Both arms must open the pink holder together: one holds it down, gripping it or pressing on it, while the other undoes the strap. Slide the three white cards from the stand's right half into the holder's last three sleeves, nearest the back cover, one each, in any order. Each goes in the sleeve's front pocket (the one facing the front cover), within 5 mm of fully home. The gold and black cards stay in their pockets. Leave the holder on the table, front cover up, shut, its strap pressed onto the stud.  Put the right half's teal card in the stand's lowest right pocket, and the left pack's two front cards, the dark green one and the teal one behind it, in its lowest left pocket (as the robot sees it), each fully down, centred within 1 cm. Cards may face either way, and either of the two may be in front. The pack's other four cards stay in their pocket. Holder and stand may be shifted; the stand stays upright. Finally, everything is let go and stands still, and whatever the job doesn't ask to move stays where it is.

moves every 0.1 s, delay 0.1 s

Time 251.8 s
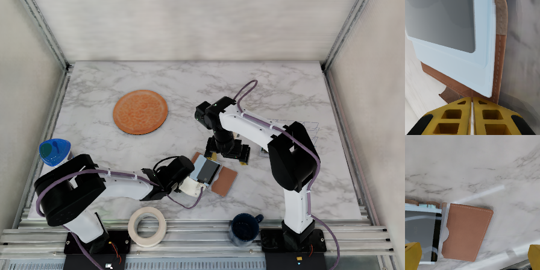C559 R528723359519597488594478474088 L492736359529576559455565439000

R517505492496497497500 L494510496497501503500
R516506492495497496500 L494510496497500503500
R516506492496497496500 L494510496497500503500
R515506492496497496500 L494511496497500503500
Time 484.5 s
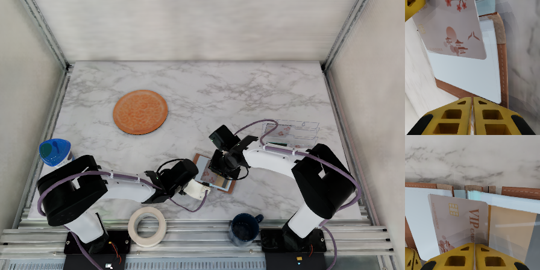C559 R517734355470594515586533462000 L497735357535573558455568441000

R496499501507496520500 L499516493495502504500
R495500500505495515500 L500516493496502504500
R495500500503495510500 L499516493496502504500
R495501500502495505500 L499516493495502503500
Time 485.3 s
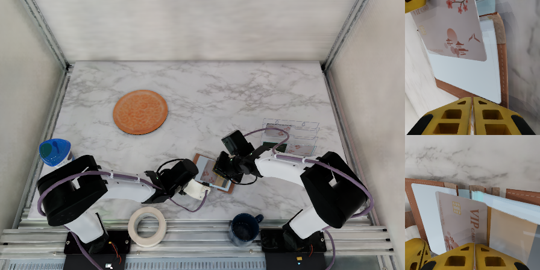C559 R517734355454587520579550465000 L497735357535573558455568441000

R494503502501496502500 L499516493495502504500
R494503502501497502500 L499516493495502503500
R493502502501497502500 L500516493495502503500
R492502502501497501500 L499516493495502504500
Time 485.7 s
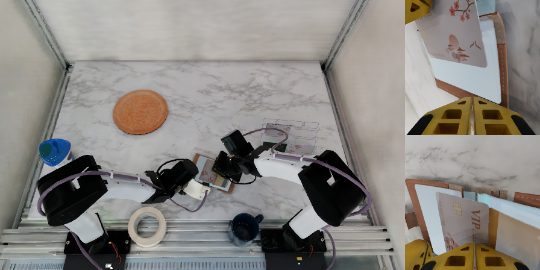C559 R516734356453586520578551465000 L497735357535573558455568441000

R492502502501497501500 L499516493496502504500
R493501501501497501500 L499516493495502504500
R495501501 L499516493495502504500
R496501501 L500516493496502503500
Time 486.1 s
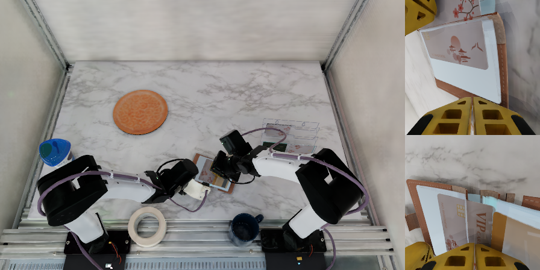C559 R515735356452586520579552466000 L497735357535573558455568441000

R496501500 L499516493496502503500
R496500500 L499516493495502504500
R496500500 L499516493495502504500
R496500500 L499516493495502504500
R496500500 L499516493495502503500
R498499500500498499500 L500516493495502503500
R499498499499498497500 L499516493495502503500
R500497499498498495500 L499516493495502504500
R501497498497498493500 L499516493495502504500
R502497498497498491500 L499516493495502504500
R502497498497498490500 L499516493495502503500
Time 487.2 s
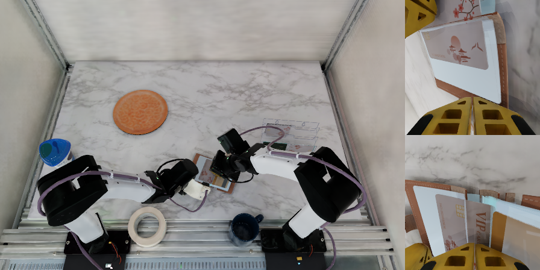C559 R515735356456588518581547465000 L497735357535573558455568441000

R501498499498498491500 L499516493495502503500
R500499500498498493500 L499516493496502503500
R500501500499498496500 L499516493495502504500
R499502500 L499516493495502503500
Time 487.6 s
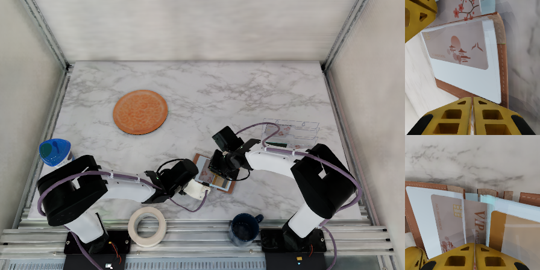C559 R515735356463592515584540464000 L497735357535573558455568441000

R498501501 L499516493496502503500
R496501501 L500516493496502503500
R494501502 L499516493495502503500
R493500502501498500500 L499516493495502504500
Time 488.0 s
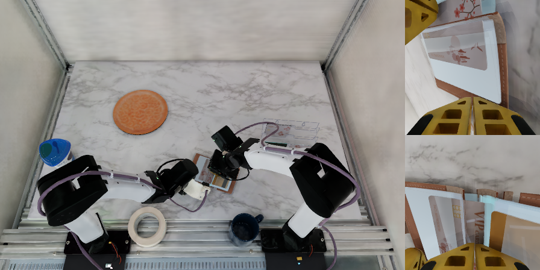C559 R515736356464592514585539464000 L497735357535573558455568441000

R491500503 L499516493495502504500
R490500503 L499516493495502504500
R488500504501498502500 L499516493495502504500
R487500505502498503500 L499516493495502504500
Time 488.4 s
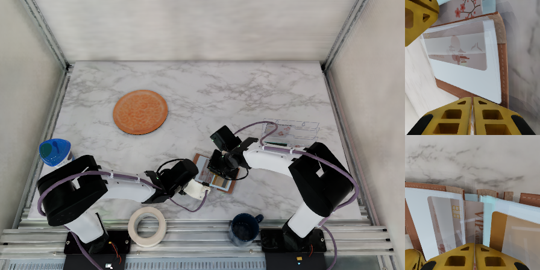C559 R515736356466593514586537464000 L497735357535573558455568441000

R487500504501498503500 L499516493495502504500
R488500503501498503500 L499516493495502504500
R488500503501498503500 L499516493495502503500
R488500503502498503500 L499516493495502504500
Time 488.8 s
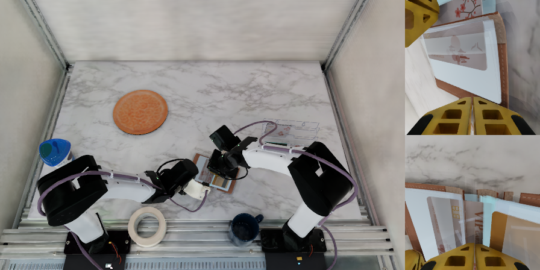C559 R515736356466593513586536464000 L497735357535573558455568441000

R488500503502498503500 L500516493495502504500
R488500503502498503500 L499516493495502503500
R488500503501498504500 L499516493495502503500
R488500503501498504500 L499516493495502504500
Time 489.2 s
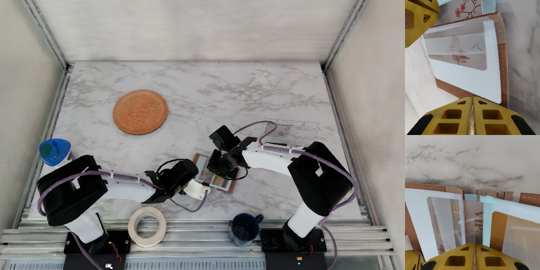C559 R515736356467593514586536464000 L497735357535573558455568441000

R492499502501498504500 L499516493495502504500
R497498501501498504500 L499516493495502504500
R498497500502498506500 L499516493495502503500
R498496500503498508500 L499516493495502503500
R497495500504498510500 L499516493495502504500
R495493501504498513500 L499516493495502504500
R494493501504498514500 L500516493495502503500
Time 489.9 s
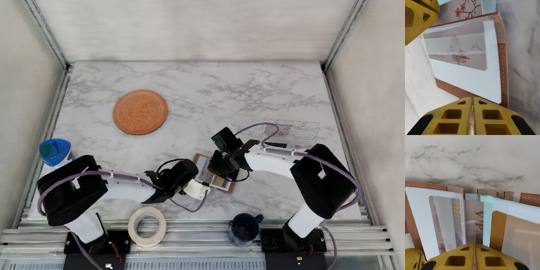C559 R515736356463591517584541465000 L497735357535573558455568441000

R493494501505497515500 L500516493495502503500
R493495502505497515500 L499516493495502504500
R493495502505497515500 L499516493495502504500
R494497501503497512500 L499516493495502504500
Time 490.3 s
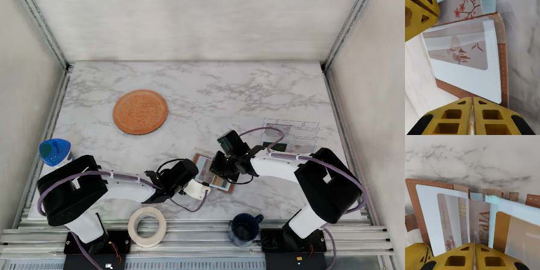C559 R514735356453586521579551467000 L497735357535573558455568441000

R495498501503498509500 L500516493495502503500
R497499500501498506500 L500516493495502503500
R498501499501498505500 L499516493495502503500
R498501499500498504500 L499516493495502504500
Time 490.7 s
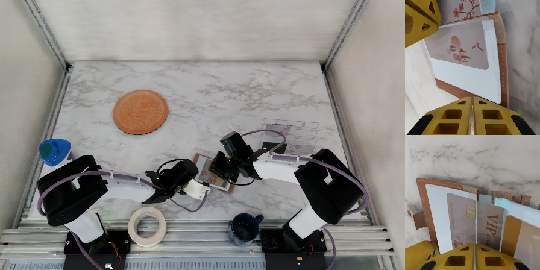C559 R513735357447582523576557469000 L497735357535573558455568441000

R498502499499498503500 L499516493495502503500
R497502500 L499516493495502503500
R496502499 L499516493495502503500
R496502500 L500516493495502503500
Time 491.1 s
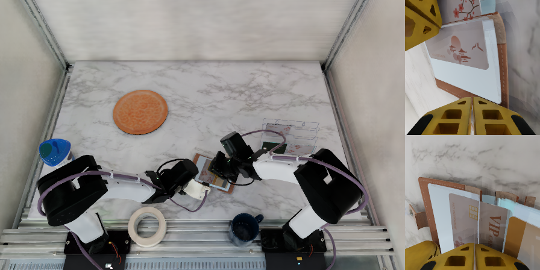C559 R512735357446581523575558470000 L497735357535573558455568441000

R495501501 L499516493495502504500
R495501502 L499516493495502504500
R494501502 L499516493495502503500
R494501502 L500516493495502503500
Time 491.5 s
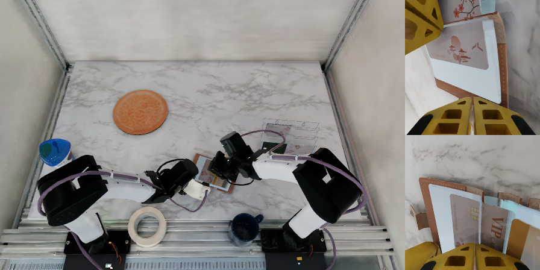C559 R512735357446581523575559469000 L497735357535573558455568441000

R495501502 L500516493496502503500
R495501502 L499516493495502503500
R495501502 L499516493495502503500
R495501502 L499516493495502503500
R495501502 L500516493495502503500
R495501502 L499516493495502503500
R495501502 L499516493495502503500
R497500501 L500516493496502503500
R499499500499499500500 L499516493495502503500
R500498500499499498514 L499516493495502503500
R501497500498499496506 L500516493495502503500
R501495499497499493506 L499516493495502503500
R503496498496499491500 L499516493495502503500
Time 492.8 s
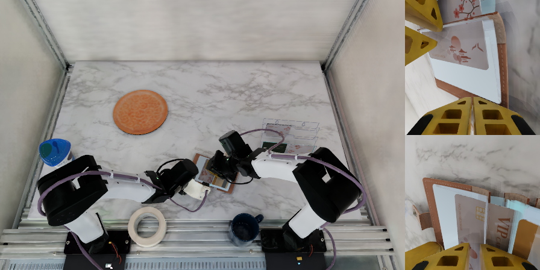C559 R511735357447582522576557469006 L497735357535573558455568441000

R502494499496499491506 L499516493495502503500
R501495500497499492500 L499516493495502503500
R500495501498499493506 L500516493495502503500
R499496501499499493500 L500516493495502503500
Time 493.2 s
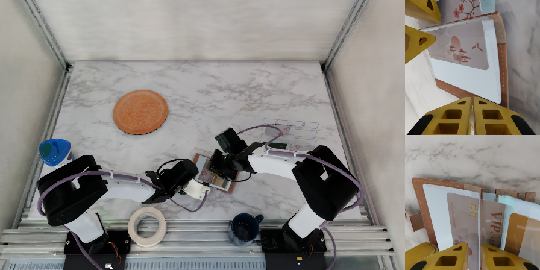C559 R512734357454587517580549466011 L497735357535573558455568441000

R500497501499499494500 L500516493495502503500
R500498501500499496500 L499516493495502503500
R500499501 L499516493495502504500
R500500501 L500516493495502503500
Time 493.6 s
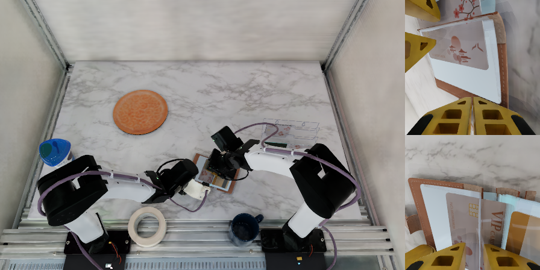C559 R512735357459590516583544465014 L497735357535573558455568441000

R500502501 L500516493495502503500
R500503501 L499516493495502503500
R500503501 L499516493495502503500
R500503501 L500516493495502503500
R500503501 L500516493495502503500
R500503501 L499516493495502503500
R500503501 L499516493495502503500
R500503501 L499516493495502503500
R500503501 L500516493495502503500
R500503501 L500516493495502503500
R499503502 L500516493495502503500
R498502502 L499516493495502503500
R497502502 L499516493495502503500
R497502502 L500516493495502503500
R496501503 L499516493495502503500
R495500503 L499516493495502503500
R495499503 L500516493495502503500
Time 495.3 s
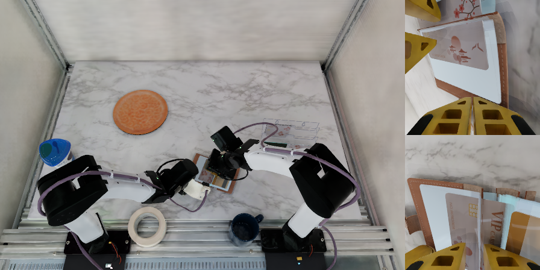C559 R512735357459590516583544465014 L497735357535573558455568441000

R494499503 L499516493495502503500
R494498504 L499516493495502503500
R493498504 L499516493495502503500
R492497504 L500516493495502503500
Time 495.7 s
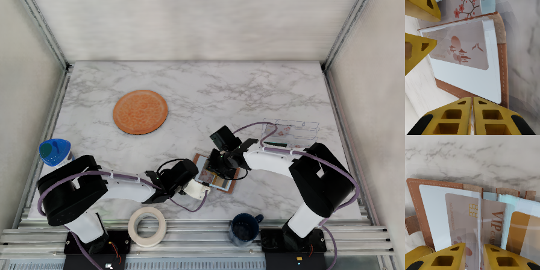C559 R512735357460590515583543465014 L497735357535573558455568441000

R492497504 L499516493495502503500
R491496505 L499516493495502503500
R490496505 L499516493495502503500
R490495505 L500516493495502503500
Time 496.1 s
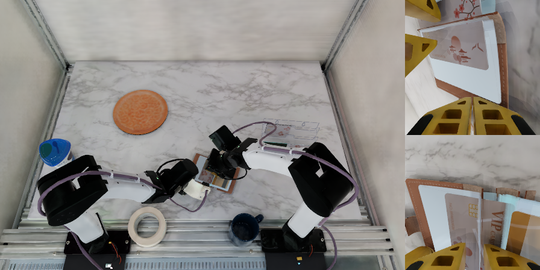C559 R512735357461591515584542465014 L497735357535573558455568441000

R489495505 L499516493495502503500
R488494506502498502500 L499516493495502503500
R488494506502498502500 L500516493495502503500
R487494506502498503500 L499516493495502503500
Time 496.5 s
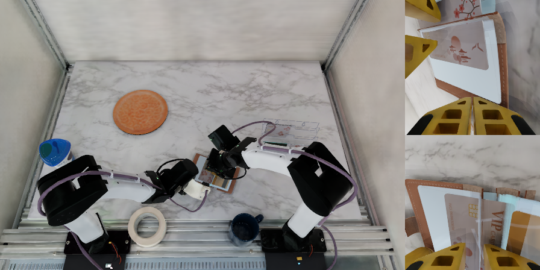C559 R512735357463592515584540464014 L497735357535573558455568441000

R487493506502498503500 L499516493495502503500
R487494505502498504500 L499516493495502504500
R487493505502498504500 L500516493495502503500
R488493505502498504500 L500516493495502503500
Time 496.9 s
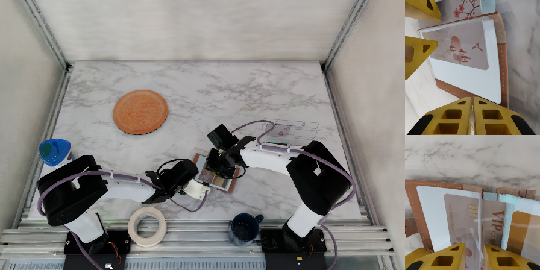C559 R512735357464592514585539464014 L497735357535573558455568441000

R488493505502498504500 L499516493495502503500
R500500500500500500500 L499516493495502503500
L499516493495502503500
L500516493495502504500
L500516493495502503500
L499516493495502503500
L499516493495502503500
L499516493495502503500
L499516493495502503500
L500516493495502503500
L500516493495502503500
L499516493495502503500
L500516493495502503500
R498495502500499499500 L499516493495502503500
R498491503501498498500 L500516493495502503500
R494491504498498491521 L499516493495502503500
R490491506496498485521 L499516493495502503500
R487493508494498481530 L500516493495502503500
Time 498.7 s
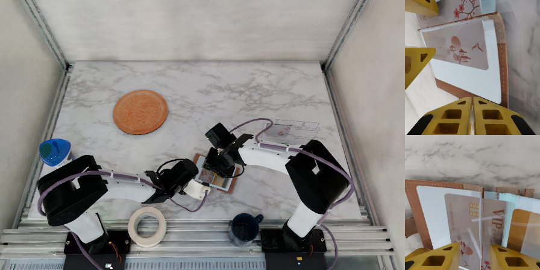C559 R511734357469594511587533464029 L497735357535573558455568441000

R488494507493499479519 L499516493495502504500
R490495507494500478527 L499516493495502503500
R493495505494500479518 L500516493495502503500
R497494503496500485509 L499516493495502504500
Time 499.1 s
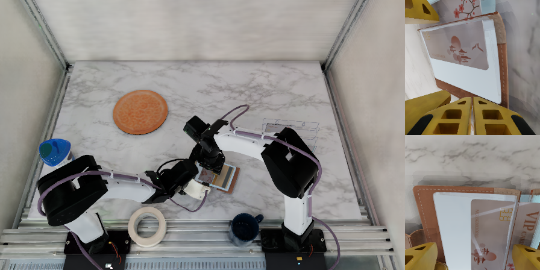C559 R506735360490599503593510464066 L497735357535573558455568441000

R502496500498501491500 L499516493495502503500
R502497499499500496500 L499516493495502503500
R498497499 L499516493495502504500
R495499500 L499516493495502503500
